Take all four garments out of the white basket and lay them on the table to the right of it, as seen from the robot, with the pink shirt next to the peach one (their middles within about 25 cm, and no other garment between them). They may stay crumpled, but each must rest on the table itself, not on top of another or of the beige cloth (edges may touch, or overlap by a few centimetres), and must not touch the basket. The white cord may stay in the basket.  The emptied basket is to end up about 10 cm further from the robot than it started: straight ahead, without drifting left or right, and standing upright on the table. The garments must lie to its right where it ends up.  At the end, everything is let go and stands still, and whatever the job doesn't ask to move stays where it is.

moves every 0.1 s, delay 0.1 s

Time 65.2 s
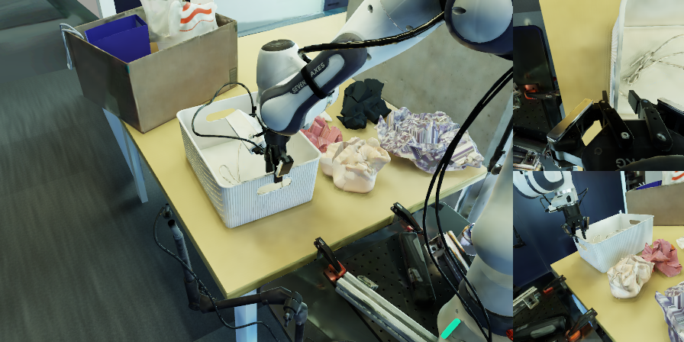C540 R511679464499600500456499590039e586546399

R533432507499499498514
R550429513499499499514
R565436519499498499524
R576444521499498499516
R578452520498498499524
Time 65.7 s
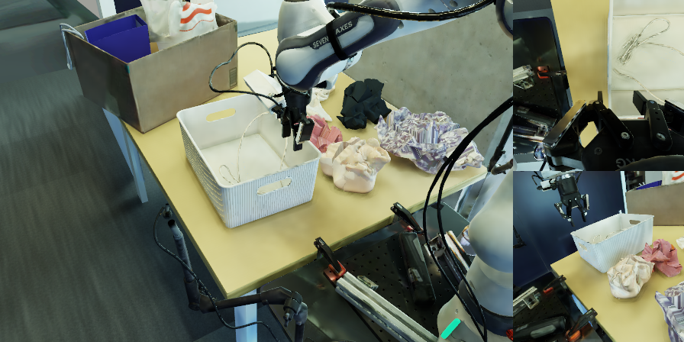C540 R524656470499600501458498591057e596540387

R575456518498498499518
R564462515498497499517
R554467512498497499508
R539476508498497499510
R529482505498497499500
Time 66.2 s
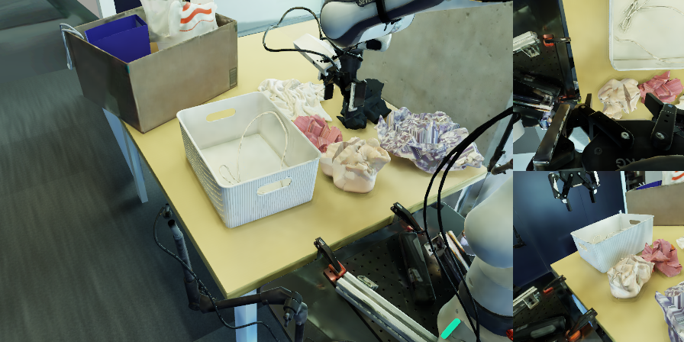C540 R550640478499600502458498591085e606537377

R517490502498497499500
R509495500498497499500
R505498500498498499500
R503499499498498499500
R503499499498498499500
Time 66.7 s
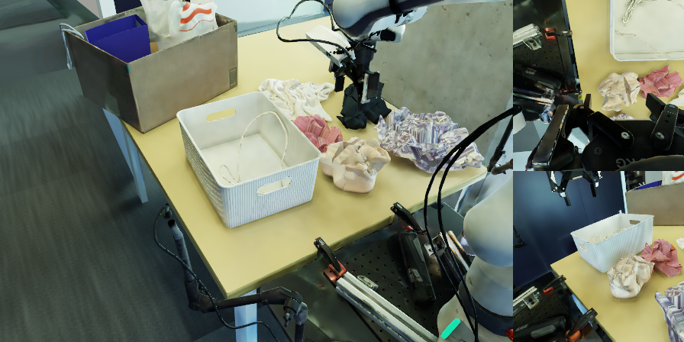C540 R555637479499600502458498591088e608537375

R503499499498498499500
R503498500
R502498501
R501498502
R499497503
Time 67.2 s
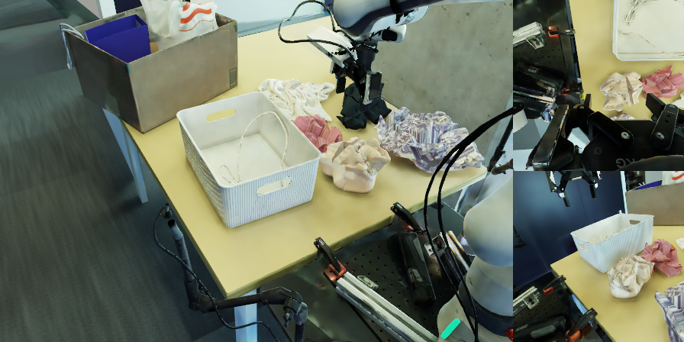C540 R556637478500600500456500590088e608537375

R499498503
R499499502
R499501502
R499502501
R499502501
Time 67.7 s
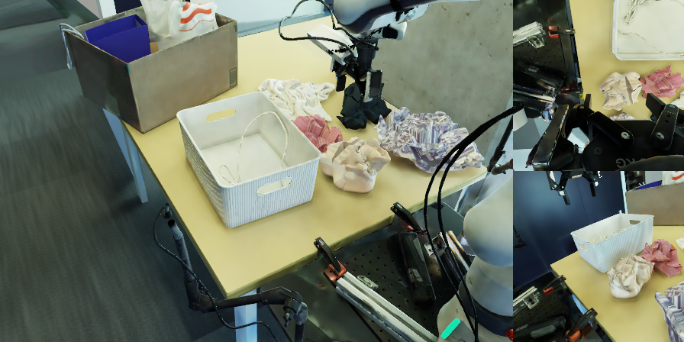C540 R556636479500600500456500590088e608537375

R499502501
R499502501
R499501501
hold
hold
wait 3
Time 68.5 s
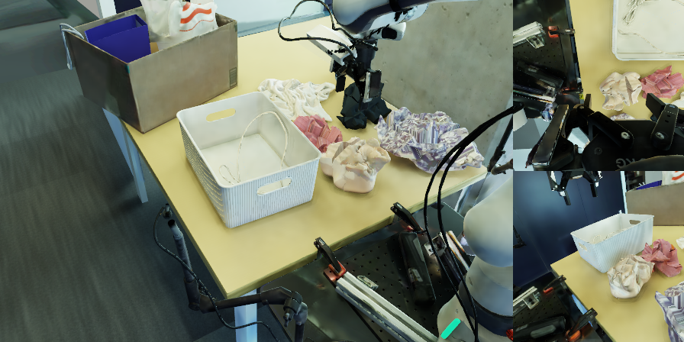C540 R556636479500600500456500590088e608537375

hold
hold
hold
hold
hold
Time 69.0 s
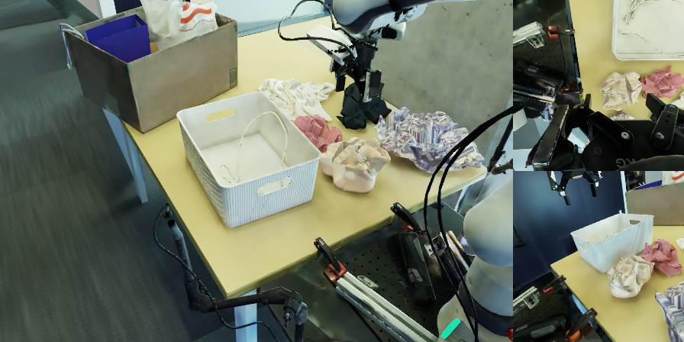C540 R556636479500600500456500590088e608537375

done
